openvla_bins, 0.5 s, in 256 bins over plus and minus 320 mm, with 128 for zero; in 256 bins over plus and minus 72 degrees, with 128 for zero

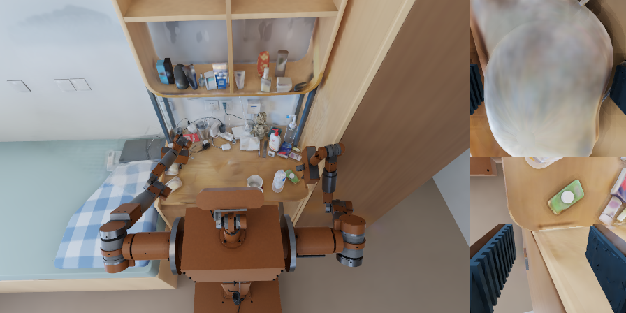R 348 79 1231, 1 33 94, -2 -94 33, 47. L -387 57 1545, -26 54 80, 97 14 22, 82. Camera 1339, -2 -55 -83

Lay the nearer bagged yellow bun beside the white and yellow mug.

128 128 128 128 128 128 139 129 127 127 128 128 128 211
